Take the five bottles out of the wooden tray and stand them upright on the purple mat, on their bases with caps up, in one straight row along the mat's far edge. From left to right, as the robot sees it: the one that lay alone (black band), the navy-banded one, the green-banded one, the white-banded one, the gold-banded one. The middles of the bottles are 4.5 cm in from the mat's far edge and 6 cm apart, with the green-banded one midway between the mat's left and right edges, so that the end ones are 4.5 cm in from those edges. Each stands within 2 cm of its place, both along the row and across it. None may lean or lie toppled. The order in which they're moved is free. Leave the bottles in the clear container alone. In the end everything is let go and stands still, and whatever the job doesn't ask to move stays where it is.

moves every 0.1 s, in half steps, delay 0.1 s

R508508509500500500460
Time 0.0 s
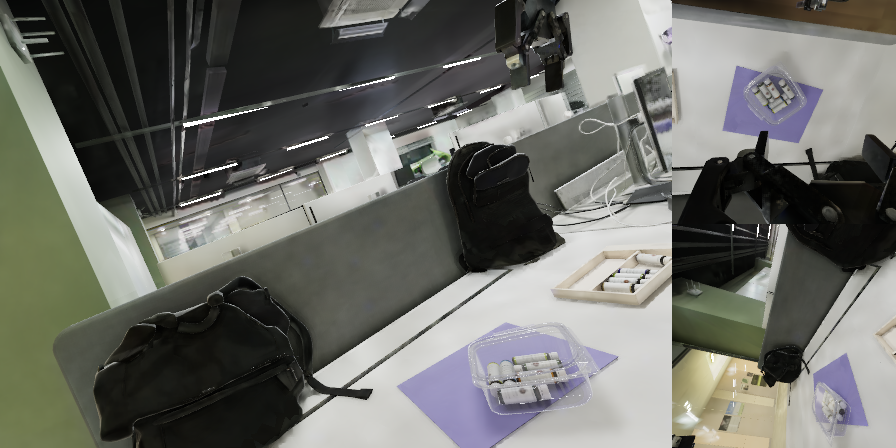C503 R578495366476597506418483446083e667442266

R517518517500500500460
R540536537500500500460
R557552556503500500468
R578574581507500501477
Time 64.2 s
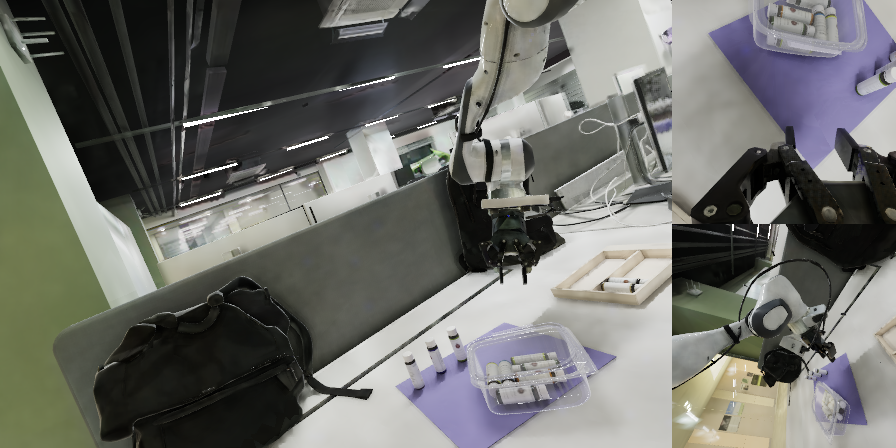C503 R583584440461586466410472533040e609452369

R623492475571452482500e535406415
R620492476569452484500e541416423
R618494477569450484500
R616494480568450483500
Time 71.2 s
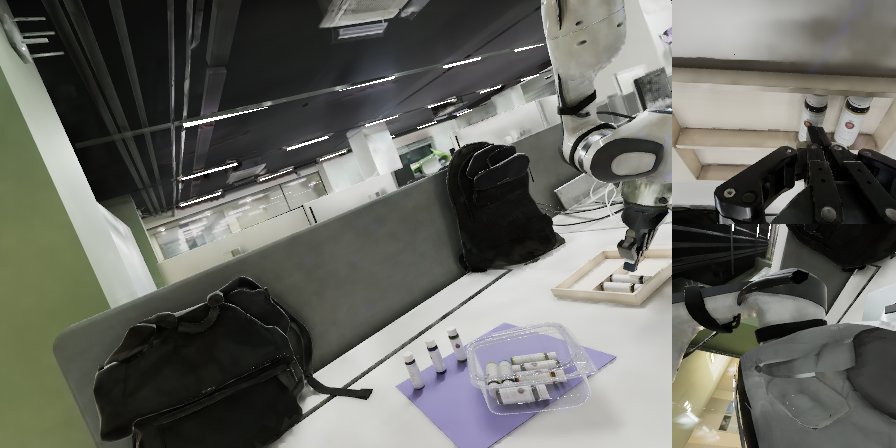C503 R644600441482591538409500458000e627446369

R502500504
R502500504
R502500504
R502500504
R502500504
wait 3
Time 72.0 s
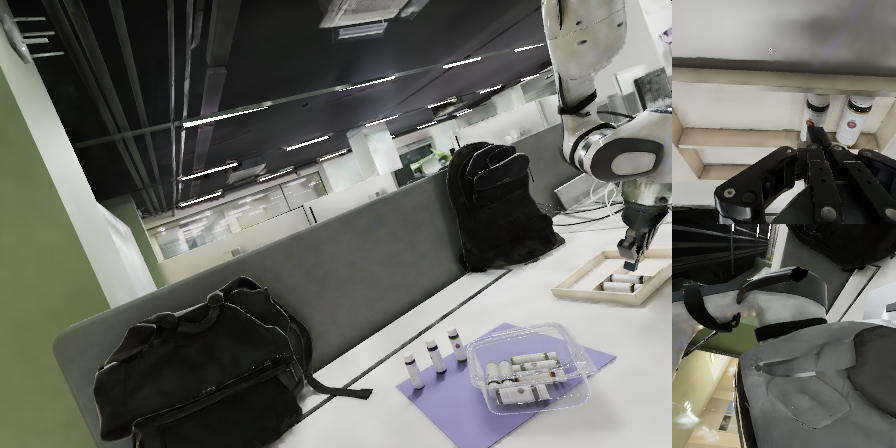C503 R644600441482591538409500458000e627446369

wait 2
R498502499500500500540
R500500497500500500540
R500500497500500500537
R501500496500500500528
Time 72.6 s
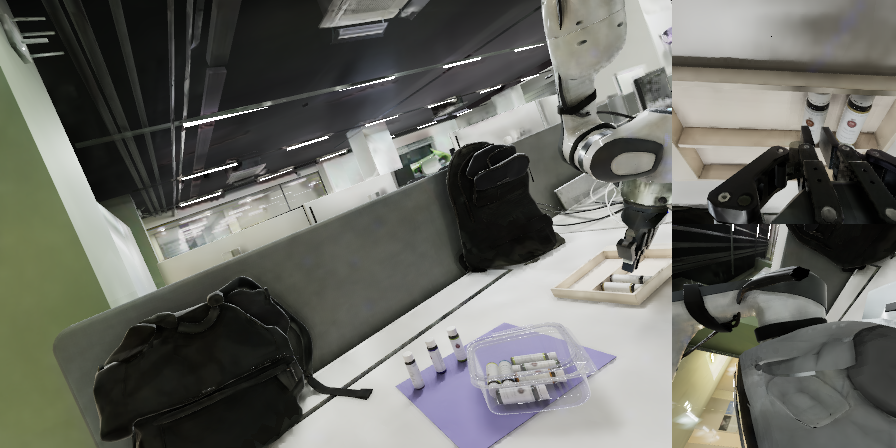C503 R644600441482591538409500458019e627446369

R500510497500498500520
R501520498500498500512
R500534500
R502546501
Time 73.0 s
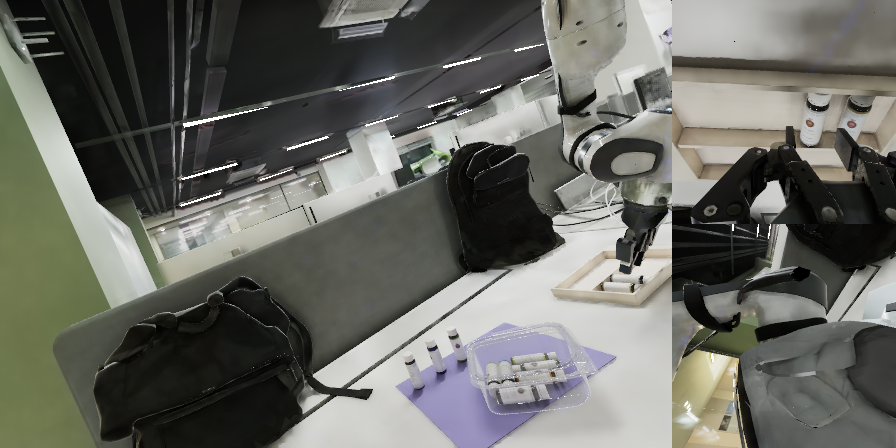C503 R644600441482591538409500458040e627447370

R501550506
R498550509
R497538507
R496524505
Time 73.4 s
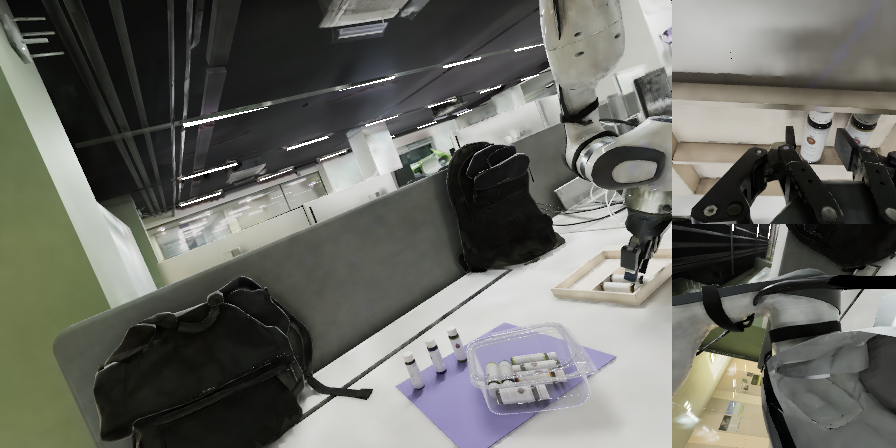C503 R645606440483591537409500458040e626450372

R496514505
R496508505
R495506506
R495506506
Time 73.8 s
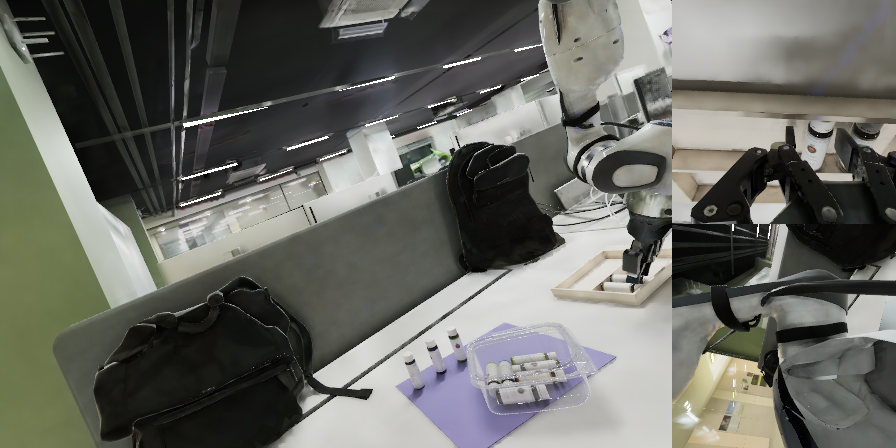C503 R645607440483592536409500458040e626451373

R495506506
R495506506
R498506506
R502506504
R503506503
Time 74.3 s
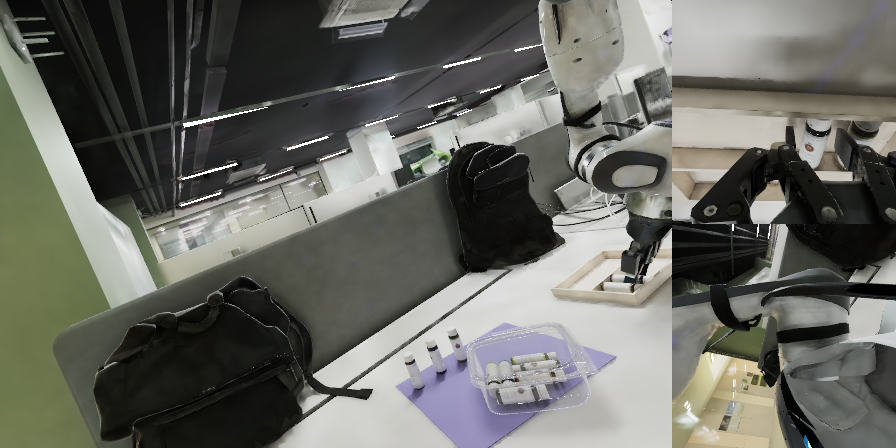C503 R644607440482591538409499458040e626451374

R502504501
hold
hold
hold
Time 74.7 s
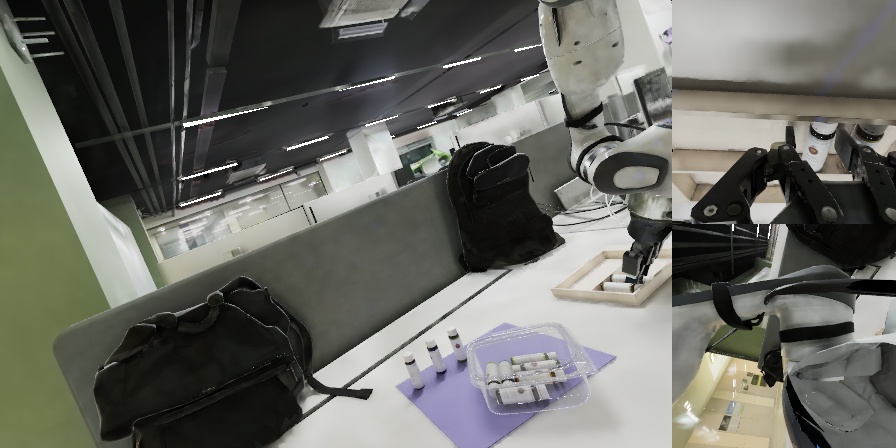C503 R644608441482591538410500457040e626452374

hold
hold
hold
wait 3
R501498498500500500460
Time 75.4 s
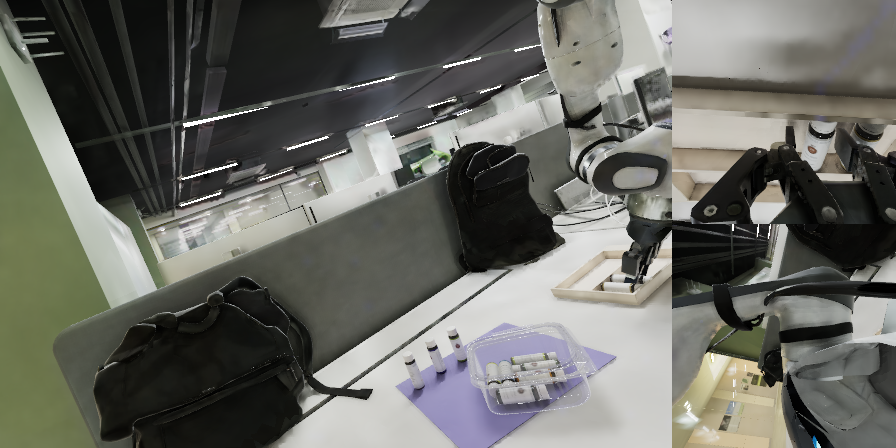C503 R644608441482591538410500457040e625452374

R501498498500500500460
R501498496500500500463
R499498494500500500472
R499482492500500500476
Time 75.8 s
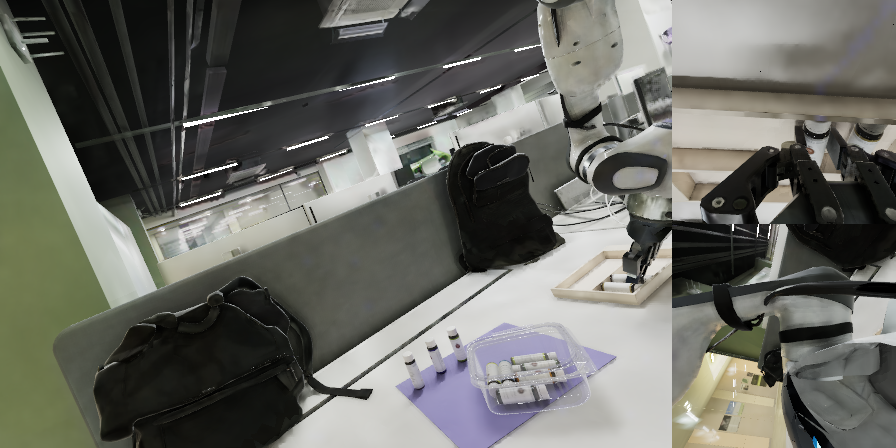C503 R644608441482591538410500457023e625452374

R499466489500500500476
R492430488500500500476
R484396487
R456374488494504501490
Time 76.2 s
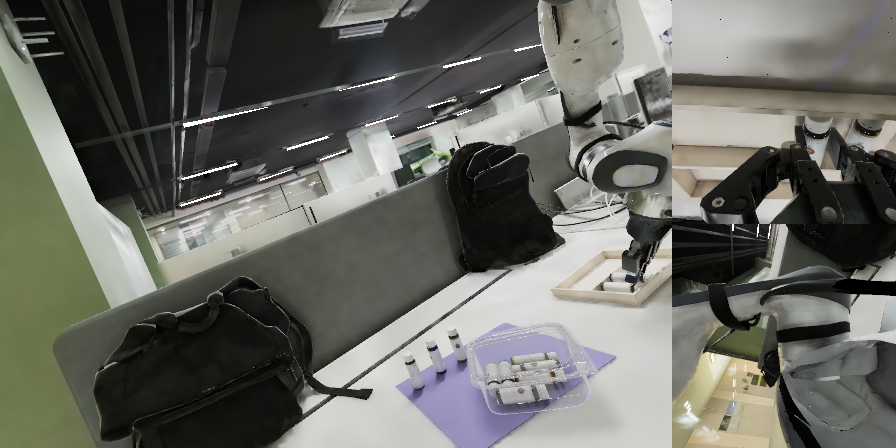C503 R644604441482591538409500458023e625449371

R427364485489508501490
R414388482481512505490
R416416476476514504490
R425440475472518506490
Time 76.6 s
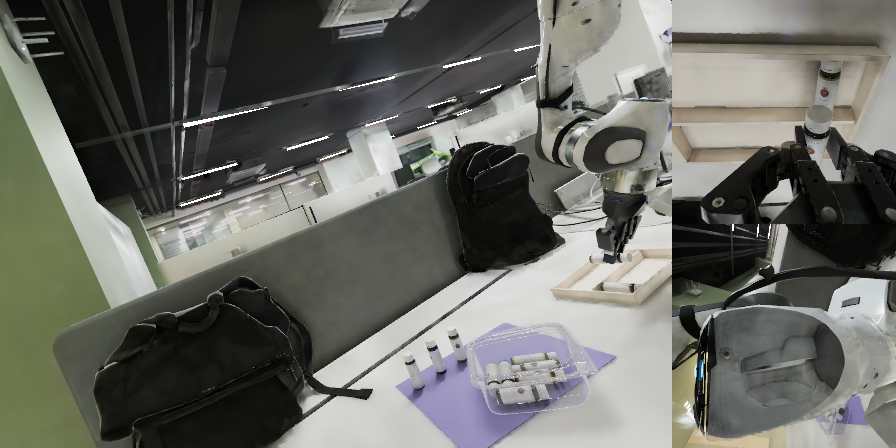C503 R634589442481593532408494462023e624440362

R443458475472520503490
R442466479465524505490
R452472480469520506490
R440470482458526510490
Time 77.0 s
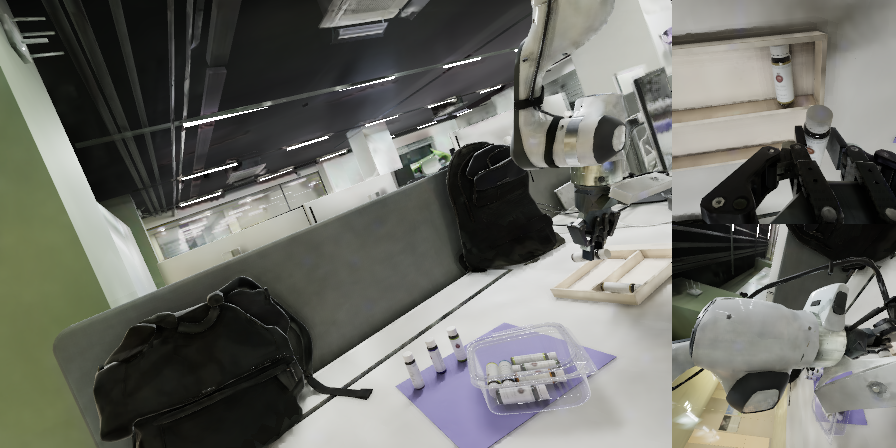C503 R626585441482596521405488472023e622437357

R426468487450532514490
R413466494442538515490
R405468500440542514490
R405476506437542511490
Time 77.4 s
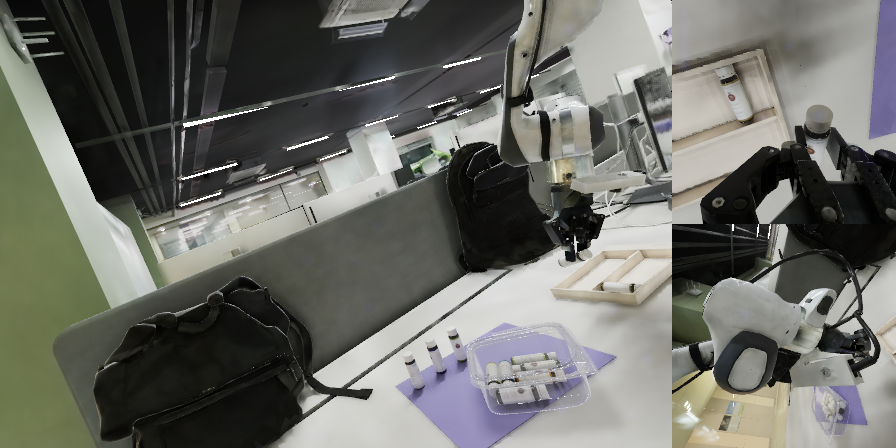C503 R611580438473596497404473495023e618437356

R408490508436540510490
R410500510434540509490
R413508509433538507490
R412510511431540509490
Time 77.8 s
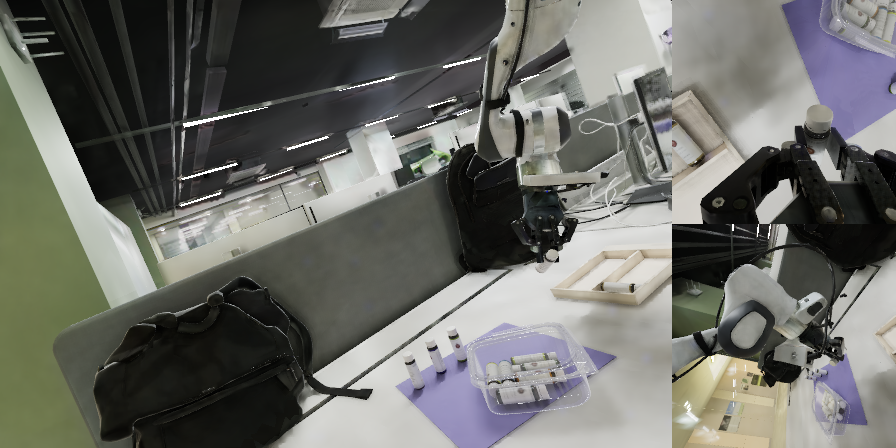C503 R596577437463589473408469525023e615443362

R408512513432542512490
R402512513432542514490
R402514513432542514490
R400516512432542514490
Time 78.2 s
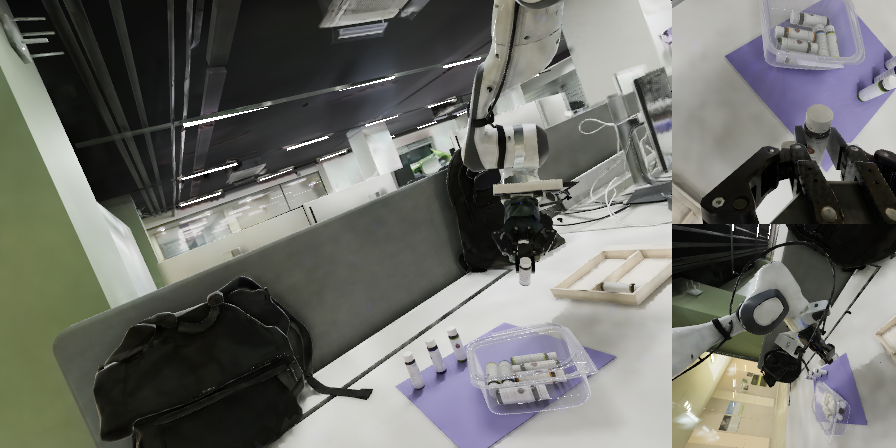C503 R582578436449574456418476553023e612454371

R396518511432540514490
R393520512431540516490
R382534513439536515490
R372548512446530513490
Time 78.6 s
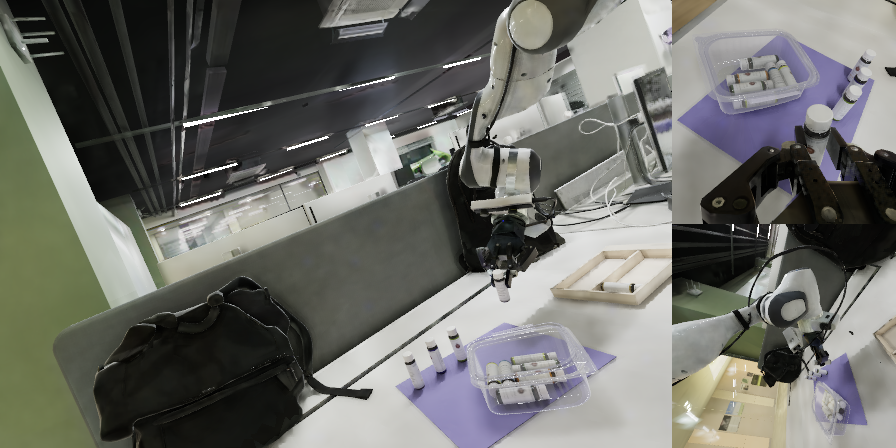C503 R565581437434554448434490574023e612467380

R386566511462520508490
R402580511475510506490
R436580513485504503490
R462578518492502501490
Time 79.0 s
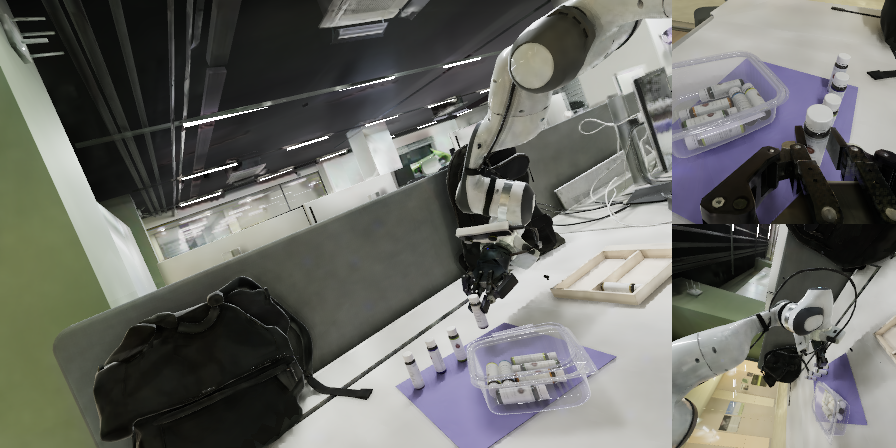C503 R551590436428544446439498580023e611478384

R486548514494502498490
R498516509
R501496508
R501488508
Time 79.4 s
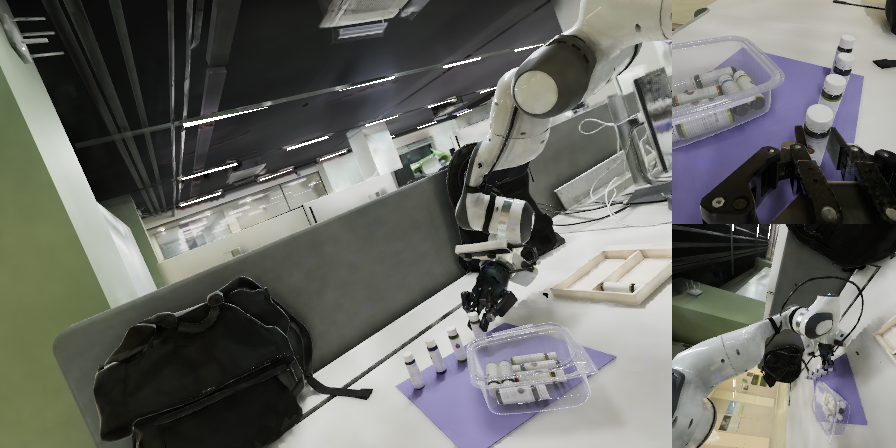C503 R548598437428543445439499579023e610487386

R499488507
R501490506
R500492503
R502492501
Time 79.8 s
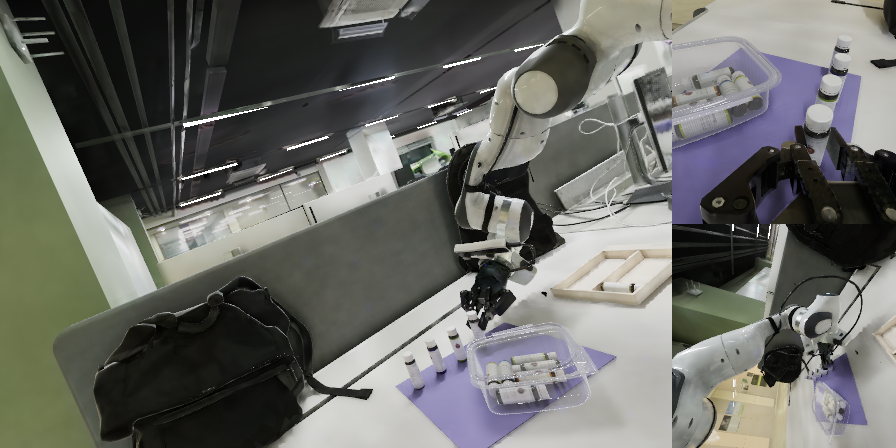C503 R548597438428543446440500580023e610487387

R500494500
R501494498
R500496497
R501498496
